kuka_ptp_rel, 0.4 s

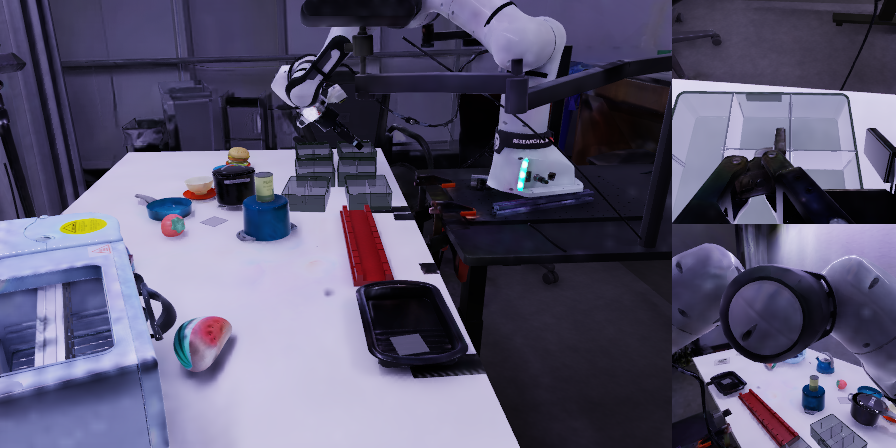R joints -40 61 -2 -71 -31 94 -33, 344 -492 69, -75 -7 -65, -9 100 1, 62. Camera 500 1313 534, -4 -92 -38, -100 5 0

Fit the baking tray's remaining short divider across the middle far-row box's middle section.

PTP_REL {A1 -0.04, A2 -0.22, A3 0.04, A4 -0.18, A5 -0.02, A6 -0.04, A7 -0.12}
GRIP(61.9)
